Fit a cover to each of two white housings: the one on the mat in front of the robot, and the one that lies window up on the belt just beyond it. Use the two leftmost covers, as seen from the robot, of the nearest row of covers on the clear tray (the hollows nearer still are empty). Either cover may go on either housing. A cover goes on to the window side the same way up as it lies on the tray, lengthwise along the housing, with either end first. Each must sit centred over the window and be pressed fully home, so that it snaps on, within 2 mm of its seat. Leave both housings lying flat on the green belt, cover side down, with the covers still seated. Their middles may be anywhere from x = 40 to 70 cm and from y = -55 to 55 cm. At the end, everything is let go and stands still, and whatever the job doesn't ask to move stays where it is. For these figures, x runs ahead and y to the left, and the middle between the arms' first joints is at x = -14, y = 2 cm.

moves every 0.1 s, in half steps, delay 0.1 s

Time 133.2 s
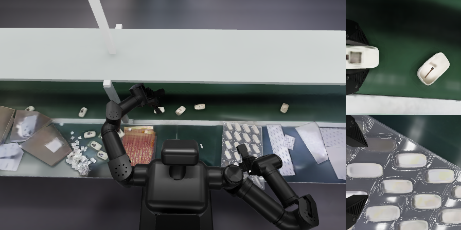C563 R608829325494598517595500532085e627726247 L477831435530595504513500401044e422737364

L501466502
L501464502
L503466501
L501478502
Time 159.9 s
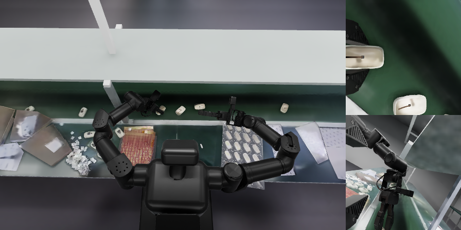C563 R538769396401498516506586550085e636732315 L477833434529591531573500431044e409745356

L502502499500500500519
L502490499500500500517
L500478500500498500508
L501468502500498500540
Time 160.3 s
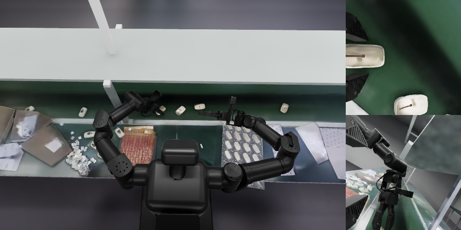C563 R538769396401498516506586550085e636732315 L478832434528591530573500431061e409744356

L500464506502500499540
L500464506502500499538
L499464503499500498520
L500464504502500499508
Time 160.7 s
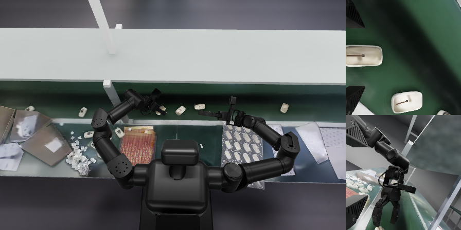C563 R538769396401498516506586550085e636732315 L478826434529591530573500431106e408742356

L500464504
L501466502
L500466504
L500478504
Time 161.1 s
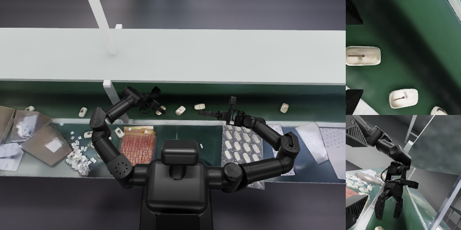C563 R538769396401498516506586550085e636732315 L478820434529591530573500431108e408739356

L500490504
hold
hold
hold
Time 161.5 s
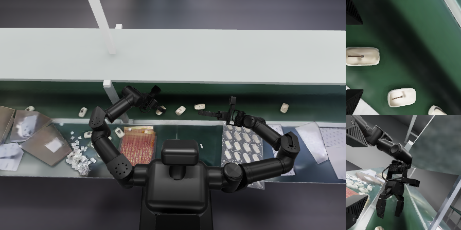C563 R538769396401498516506586550085e636732315 L478819434529591531573500431108e408739356

hold
hold
hold
hold
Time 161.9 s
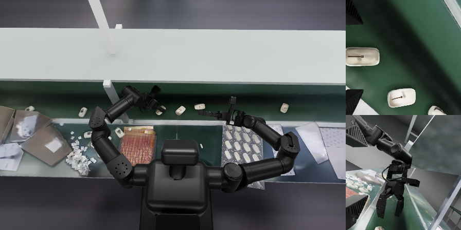C563 R538769396401498516506586550085e636732315 L478819434529591531573500431108e408739356

hold
hold
hold
hold
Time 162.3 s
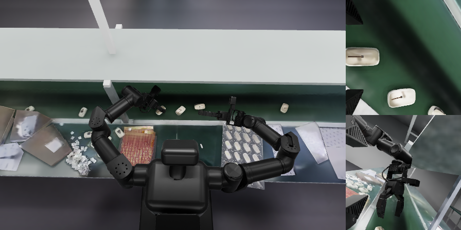C563 R538769396401498516506586550085e636732315 L478819434529591531573500431108e408739356

hold
hold
hold
hold
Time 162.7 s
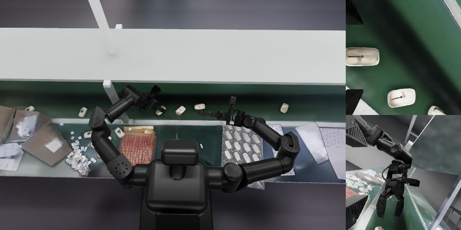C563 R538769396401498516506586550085e636732315 L478819434529591531573500431108e408739356

done
